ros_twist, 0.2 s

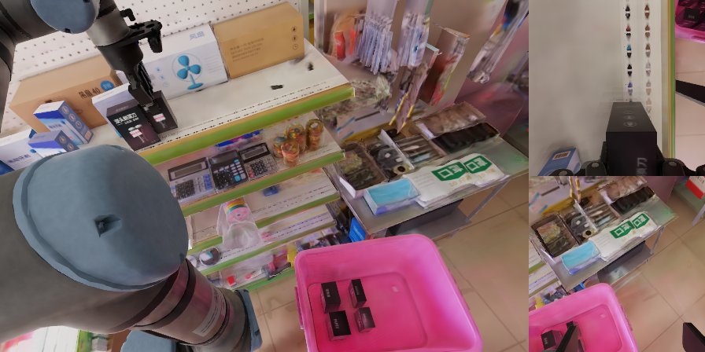R 378 -357 142, 49 -1 -87, 2 -100 2, 88. L 478 500 98, 0 -1 -100, -82 -58 1, 36. Camera 71 3 468, 53 31 -79, 31 -94 -16

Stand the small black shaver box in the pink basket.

right_twist: {linear: {x: 0.000, y: 0.000, z: 0.000}, angular: {x: 0.00, y: 0.00, z: 0.00}}
right_gripper: {position: 0.088}
left_twist: {linear: {x: 0.002, y: 0.001, z: 0.000}, angular: {x: 0.00, y: 0.00, z: 0.00}}
left_gripper: {position: 0.000}
